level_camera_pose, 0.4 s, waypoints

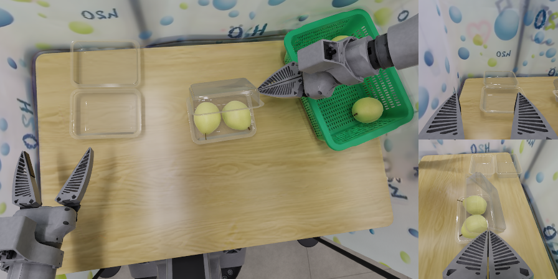R 192 581 193, -56 83 -2, -4 -1 100, 0. L -265 555 29, -6 39 92, 100 0 7, 119. Base. Camera 712, 10 99 12, 100 -10 0
R548645298444583498496499600000 L434639257494539592600500507119 B500500500

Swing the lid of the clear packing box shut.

R549650289448586499497500600000
